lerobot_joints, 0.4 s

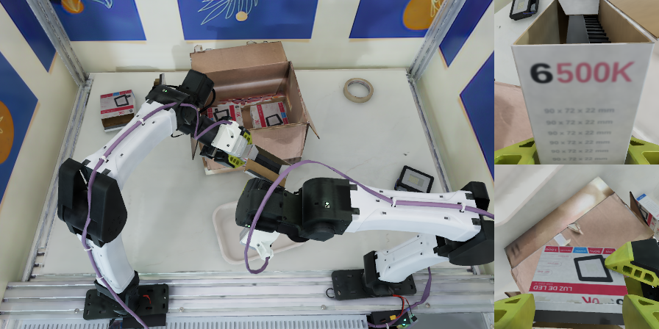R joints 82 77 79 -67 37 -80, 148 -36 259, 64 24 -73, 26 83 50, 50. L joints -30 104 94 -62 50 92, 276 -3 223, -21 -76 -62, -82 48 -32, 37. Camera -175 18 942, 51 -3 -86, -7 -100 -1
{"right_j1.pos": 81.7, "right_j2.pos": 77.2, "right_j3.pos": 78.8, "right_j4.pos": -67.5, "right_j5.pos": 37.2, "right_j6.pos": -79.7, "right_grip.pos": 54, "left_j1.pos": -30.0, "left_j2.pos": 104.0, "left_j3.pos": 94.1, "left_j4.pos": -62.1, "left_j5.pos": 49.8, "left_j6.pos": 92.2, "left_grip.pos": 40}

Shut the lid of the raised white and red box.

{"right_j1.pos": 74.7, "right_j2.pos": 75.6, "right_j3.pos": 72.6, "right_j4.pos": -57.4, "right_j5.pos": 33.8, "right_j6.pos": -87.4, "right_grip.pos": 54, "left_j1.pos": -30.0, "left_j2.pos": 103.8, "left_j3.pos": 94.1, "left_j4.pos": -61.6, "left_j5.pos": 49.8, "left_j6.pos": 90.2, "left_grip.pos": 28}
